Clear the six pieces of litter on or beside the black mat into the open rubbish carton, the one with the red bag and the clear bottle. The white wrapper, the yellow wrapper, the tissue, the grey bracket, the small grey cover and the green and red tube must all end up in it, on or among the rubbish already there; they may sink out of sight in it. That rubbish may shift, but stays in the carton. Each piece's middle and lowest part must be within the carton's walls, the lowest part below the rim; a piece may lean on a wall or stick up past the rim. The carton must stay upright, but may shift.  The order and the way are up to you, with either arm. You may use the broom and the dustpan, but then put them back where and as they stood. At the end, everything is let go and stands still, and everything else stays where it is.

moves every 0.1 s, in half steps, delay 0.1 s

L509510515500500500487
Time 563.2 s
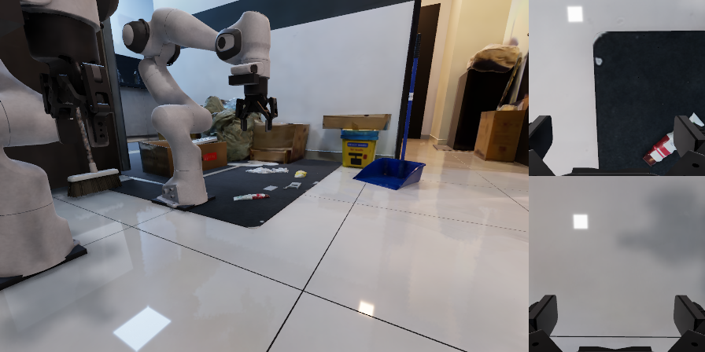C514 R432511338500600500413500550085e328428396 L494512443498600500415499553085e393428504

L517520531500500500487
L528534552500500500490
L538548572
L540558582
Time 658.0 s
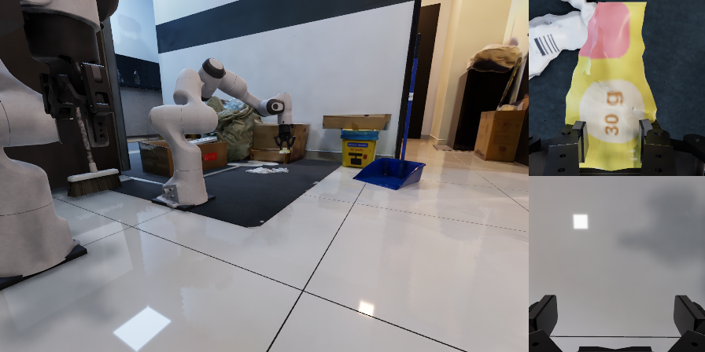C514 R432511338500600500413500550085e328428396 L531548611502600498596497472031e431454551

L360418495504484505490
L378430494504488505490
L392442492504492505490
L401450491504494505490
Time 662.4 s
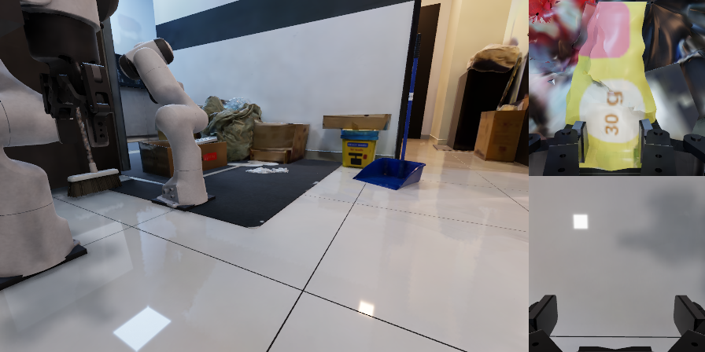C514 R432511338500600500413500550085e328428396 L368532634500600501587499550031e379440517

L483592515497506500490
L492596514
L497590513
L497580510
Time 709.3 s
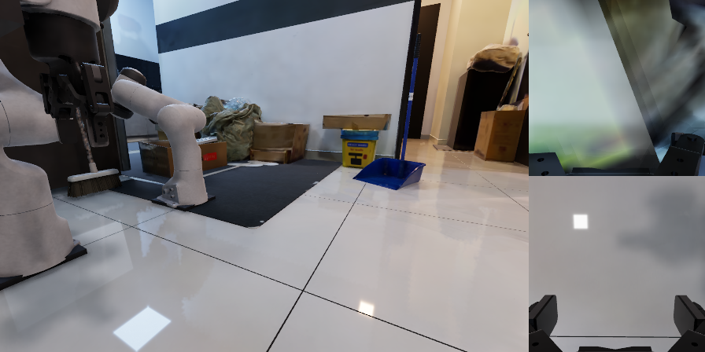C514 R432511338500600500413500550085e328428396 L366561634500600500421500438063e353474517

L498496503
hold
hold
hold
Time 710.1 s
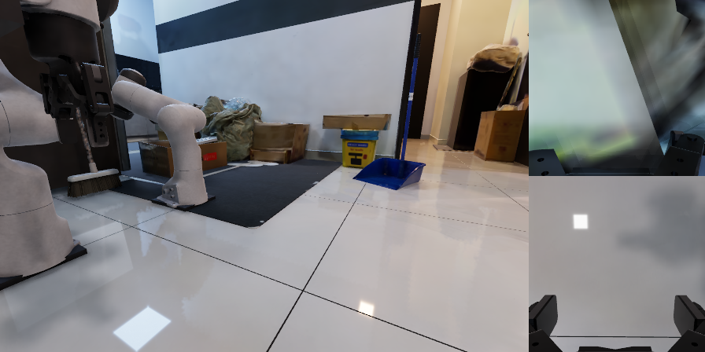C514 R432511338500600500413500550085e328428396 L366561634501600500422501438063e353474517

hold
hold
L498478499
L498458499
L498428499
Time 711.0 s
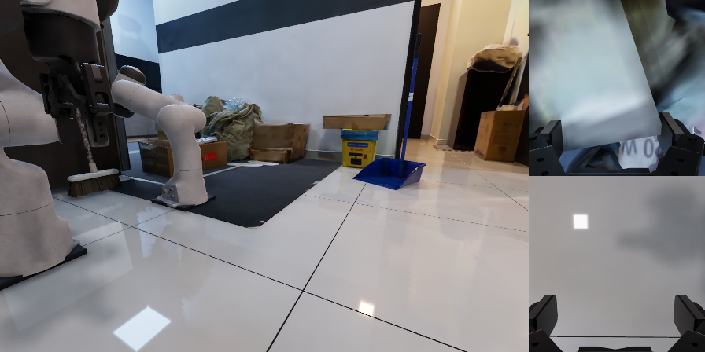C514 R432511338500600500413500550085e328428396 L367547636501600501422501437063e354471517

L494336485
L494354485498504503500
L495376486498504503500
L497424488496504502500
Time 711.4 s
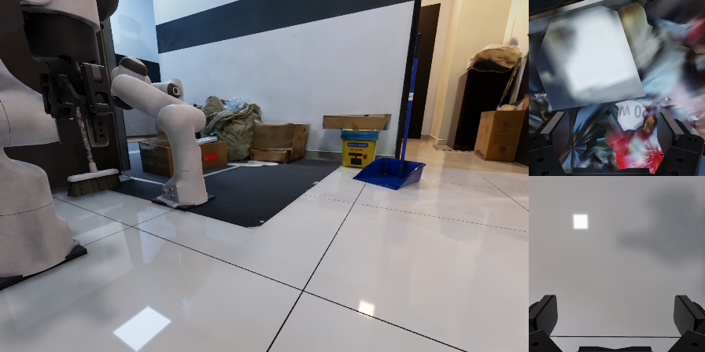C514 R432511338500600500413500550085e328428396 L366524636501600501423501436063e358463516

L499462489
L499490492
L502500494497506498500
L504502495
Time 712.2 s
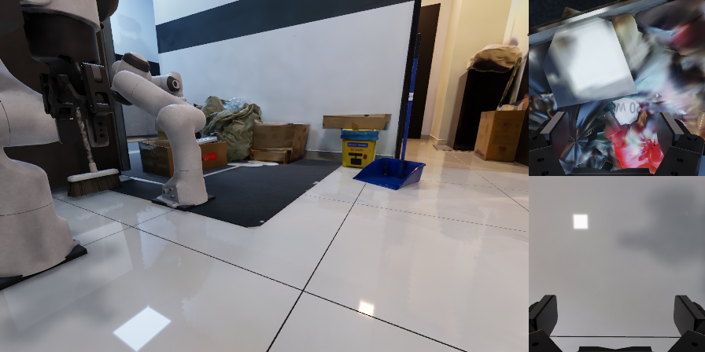C514 R432511338500600500413500550085e328428396 L366517634502600499421501438063e360459515

L498496503
L500498503
L502500504
L502502504
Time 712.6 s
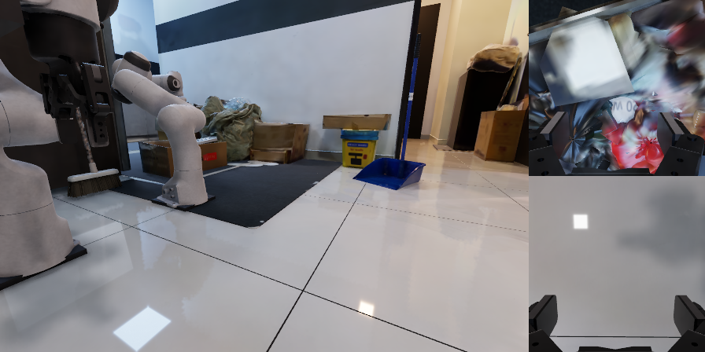C514 R432511338500600500413500550085e328428396 L366516634500600499421499438063e361458515

L502504504
L500504503
hold
hold
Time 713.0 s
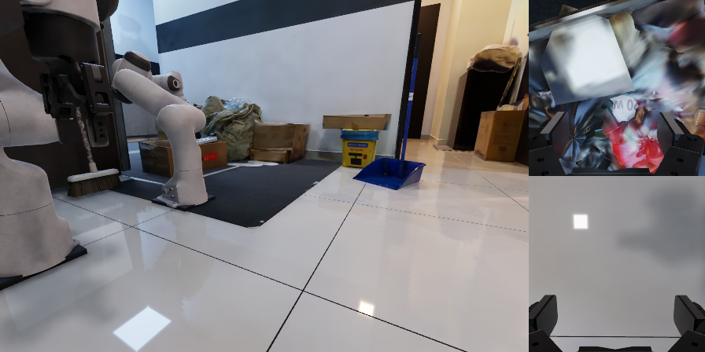C514 R432511338500600500413500550085e328428396 L366517634500600499421500438063e361458515

hold
hold
hold
hold
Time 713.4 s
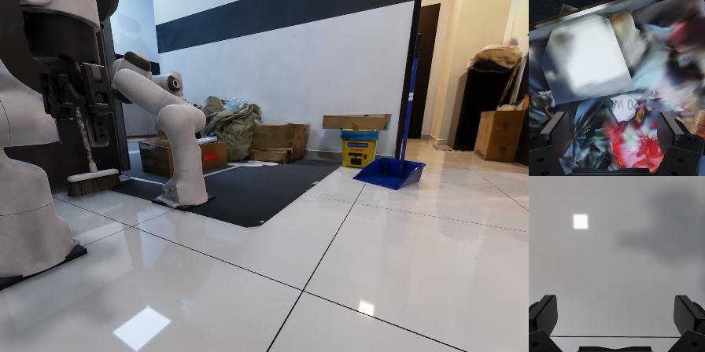C514 R432511338500600500413500550085e328428396 L366517634500600499421500438063e361458515

hold
hold
hold
hold
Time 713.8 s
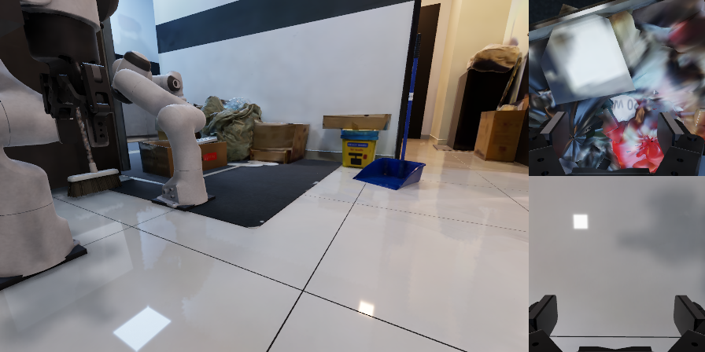C514 R432511338500600500413500550085e328428396 L366517634500600499421500438063e361458515

hold
hold
hold
hold
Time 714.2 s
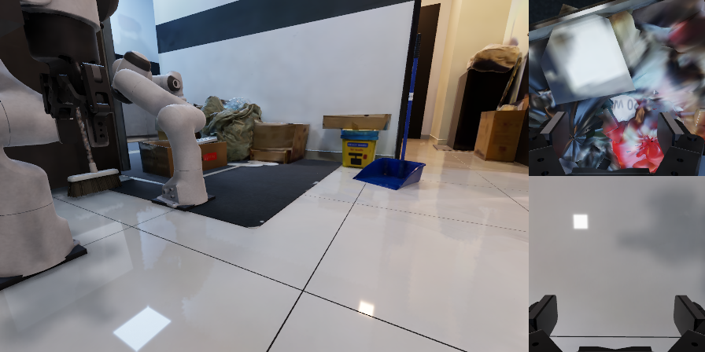C514 R432511338500600500413500550085e328428396 L366517634500600499421500438063e361458515

done
